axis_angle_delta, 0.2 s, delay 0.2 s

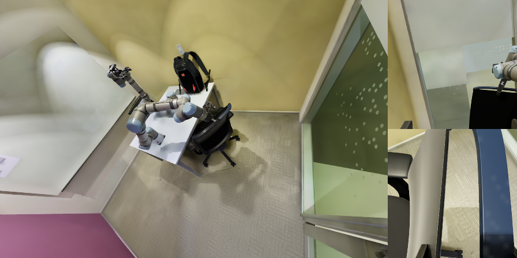R 784 -78 263, 18 38 -91, 91 -42 0, 70. L -92 104 684, 99 9 -14, 7 -98 -16, 87. Camera 1160 -546 978, -56 37 -74, 82 39 -42

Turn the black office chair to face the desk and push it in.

right position: -0.7 3.0 -0.1; rotation: -0.02 -0.04 1.00 2.2; gripper: 6.9
left position: 0.0 0.0 0.0; rotation: -0.48 -0.83 -0.27 0.1
